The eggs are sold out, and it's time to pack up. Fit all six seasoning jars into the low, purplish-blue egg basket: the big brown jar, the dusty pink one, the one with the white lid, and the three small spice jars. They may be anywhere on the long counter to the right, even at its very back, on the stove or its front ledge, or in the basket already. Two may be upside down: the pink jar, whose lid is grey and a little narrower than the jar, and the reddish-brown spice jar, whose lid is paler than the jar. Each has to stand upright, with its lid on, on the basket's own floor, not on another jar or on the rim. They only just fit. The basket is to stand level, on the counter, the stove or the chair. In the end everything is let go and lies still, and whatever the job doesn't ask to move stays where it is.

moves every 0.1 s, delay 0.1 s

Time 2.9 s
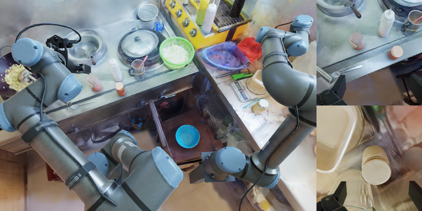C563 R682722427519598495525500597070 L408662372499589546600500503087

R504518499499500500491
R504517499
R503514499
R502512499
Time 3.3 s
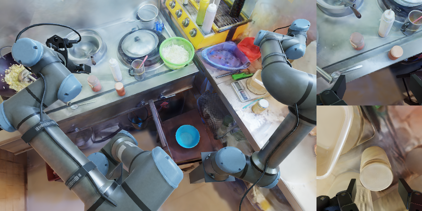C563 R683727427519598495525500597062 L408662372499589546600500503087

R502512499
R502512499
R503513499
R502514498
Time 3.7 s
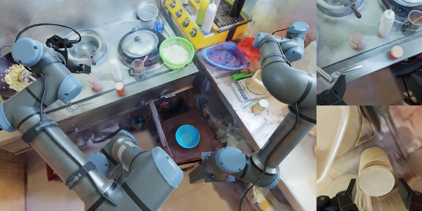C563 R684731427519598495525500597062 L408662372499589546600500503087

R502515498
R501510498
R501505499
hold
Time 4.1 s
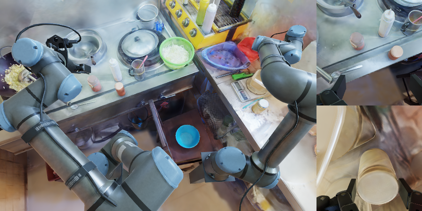C563 R685735427519598495525500597062 L408662372499589546600500503087

hold
R500501500500500500460
R500500500500500500460
R500500500500500500460
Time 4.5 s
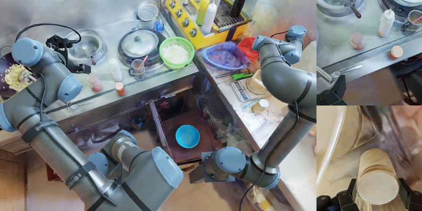C563 R685735427519598495525500597057 L408662372499589546600500503087

R500500500500500500460
R500500500500500500460
R500500500500500500460
R499495501
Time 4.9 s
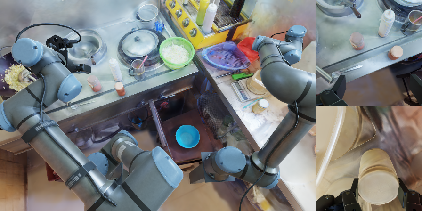C563 R685735427519598495525500597054 L408662372499589546600500503087

R499489503
R497478506
R496468510501499500490
R493453514501497500490
R490443517501495500490
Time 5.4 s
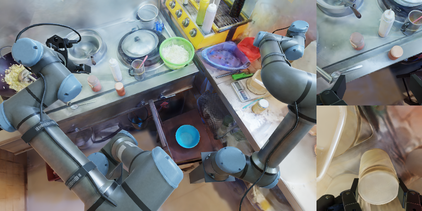C563 R684726429519598494524501597054 L408662372499589546600500503087

R483436520500493500490
R477437520500492500490
R470447517500492500490
R465457514501492500490
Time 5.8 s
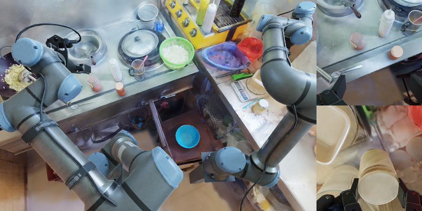C563 R677707435519598496517501599054 L408662372499589546600500503087

R457476509501493500490
R452487507501492500490
R446504508500492500490
R444511512500491500490
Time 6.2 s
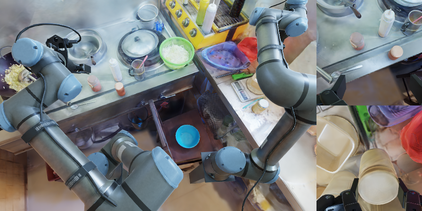C563 R662699438520598498507501600054 L408662372499589546600500503087

R446517524500491500490
R450517533501491500490
R456518547501491500490
R460519554501492500490
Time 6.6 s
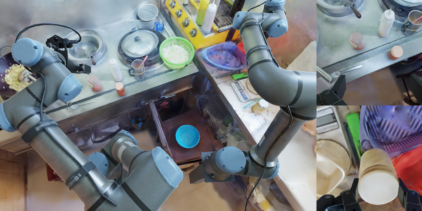C563 R643705447520598500496501600054 L408662372499589546600500503087

R469517554500493500490
R476515549500495500490
R485510534500496500490
R490506523
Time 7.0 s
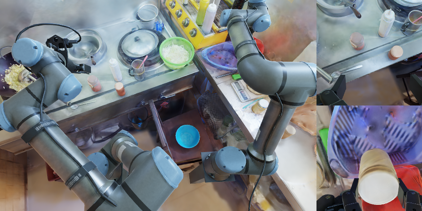C563 R631712466520598502487500599054 L408662372499589546600500503087

R495502510
R497500505
hold
hold
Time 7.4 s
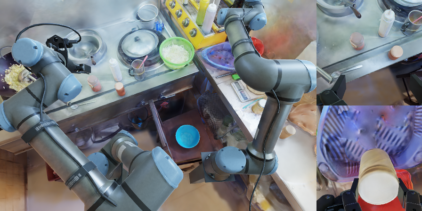C563 R630712469520598502486500599054 L408662372499589546600500503087

hold
R500502503500496500490
R500505506500491500490
R500511505500489500490
R501514503500490500490
R501516500500495500490
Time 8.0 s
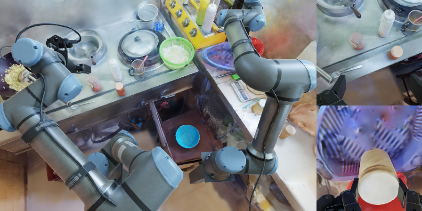C563 R630715470519598504475500597054 L408662372499589546600500503087

R501515500
R500522499
R500526500
R500530500
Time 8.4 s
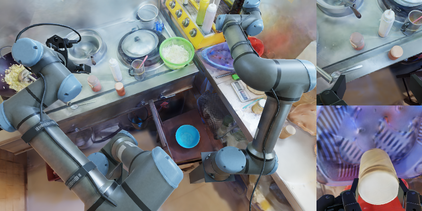C563 R630722470519598505474500596054 L408662372499589546600500503087

R500530500
R500525500
R500518500
R500511500
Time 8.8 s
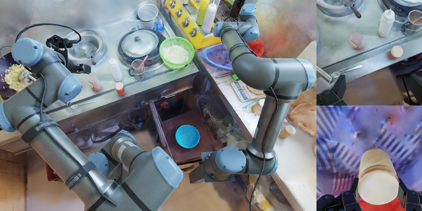C563 R630731470519598505474500596054 L408662372499589546600500503087

R500509500
R500505500
R500503500
hold
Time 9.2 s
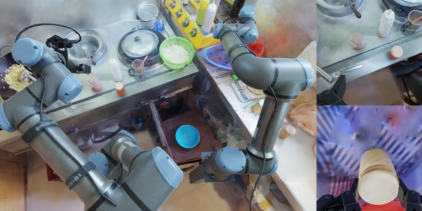C563 R630733470519598505474500596054 L408662372499589546600500503087

hold
R500501499500500500514
R500500499500500500505
R500500499500500500505
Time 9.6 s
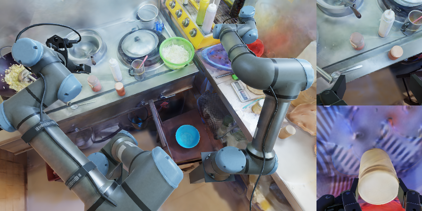C563 R630733470519598505474500596056 L408662372499589546600500503087

hold
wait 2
R500492500500500500506 L501495502
R500485500500500500506 L501490504
R497468500500500500506 L502476509
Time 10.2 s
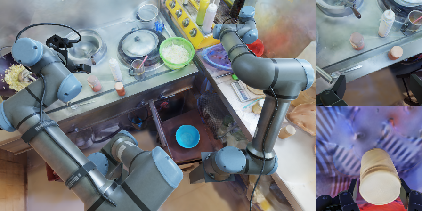C563 R630732470519598505474501596062 L408661373499589546600500503087

R493457499 L503467513500501500500
R475460493501501500500 L504457516500502500500
R460471488501502501500 L504456517500503500500
R441487480 L504454517
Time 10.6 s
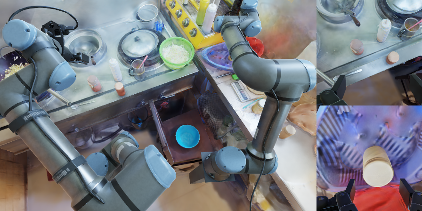C563 R625720468519598505474500597065 L409649377500589547600500501087

R433495478500503502500 L504455518500503500500
R426501475500503502500 L504455517
R426500476500504502500 L504455518500503500500
R427500476500504502500 L505457517
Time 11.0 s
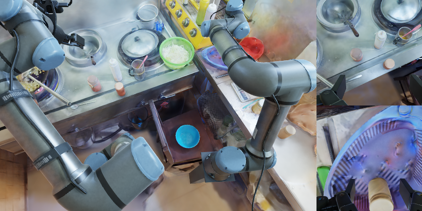C563 R601718460517598504478500598065 L411632384501588547600500498087

R427500476500504502500 L504458516
R427501476500504502500 L503470511499501500500
R426501475500504502500 L502479508
R427501475500505503500 L501492504
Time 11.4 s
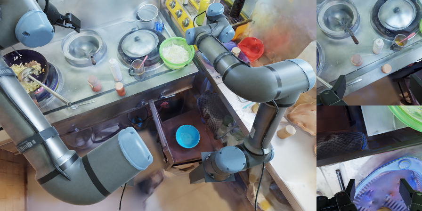C563 R572718449515599503484499599065 L412618389502589546600500496087

R427501475500505503500 L500496502
R427501475500505503500
R427501476500505502500
R427500475500505502500
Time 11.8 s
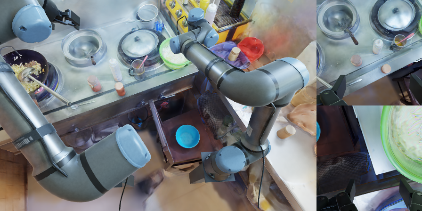C563 R545719440511599502490499600065 L412617390502589546600500496087

R427501475500505502500
R427501475500505503500
R427501476500505503500
R426501476500505503500
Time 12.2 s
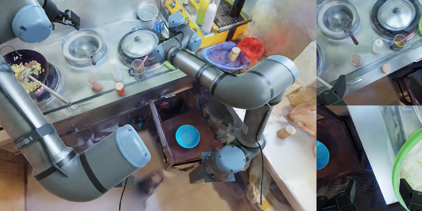C563 R519719430508600501497499600065 L412617390502589546600500496087

R426501476500505503500
R426502476500505503500
R426502476500505502500
R426502476500504502500
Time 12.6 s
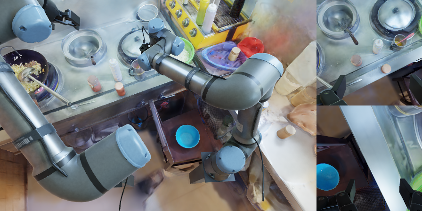C563 R496720422505600501502499600065 L412617390502589546600500496087

R427501476499504502500
R426502476500504502500
R426502476500504502500
R426502475500503502500
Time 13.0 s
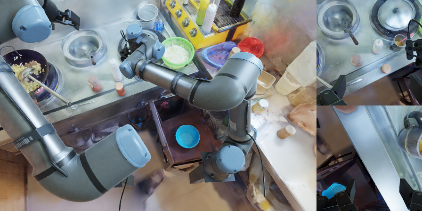C563 R469720413503600500508499600065 L412617390502589546600500496087

R427501476500503502500
R433502478
R440502480500502501500
R458502486
